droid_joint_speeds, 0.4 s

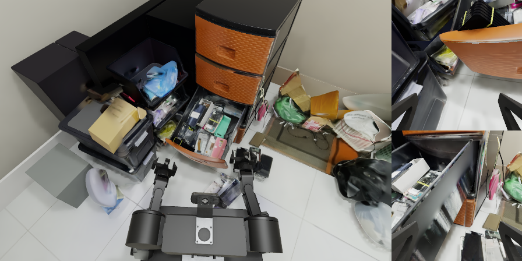R joints -4 16 13 -108 -12 -15 27, 481 -222 389, 99 2 -16, 2 -100 0, 100. L joints -4 -12 -4 104 -6 -3 -31, 446 231 302, 93 0 -36, -12 -94 -31, 99. Camera -103 17 1449, 57 3 -82, 4 -100 -1

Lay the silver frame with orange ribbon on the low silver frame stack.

[-0.45, 0.24, 0.51, -0.17, -0.90, -0.85, -0.27, 0.01, 0.00, 0.00, 0.00, 0.00, 0.00, 0.00, 0.00, 0.01]
